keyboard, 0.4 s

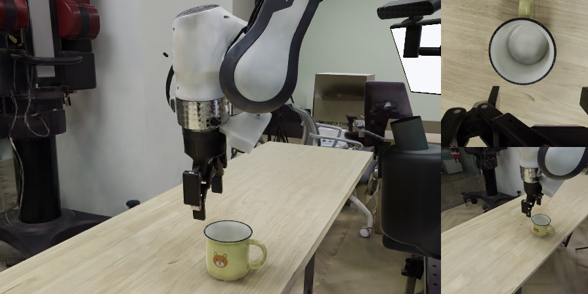R -21 263 645, 4 98 20, -33 20 -92, 88. Camera 410, 0 23 97, 100 0 0

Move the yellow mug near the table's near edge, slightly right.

> f1
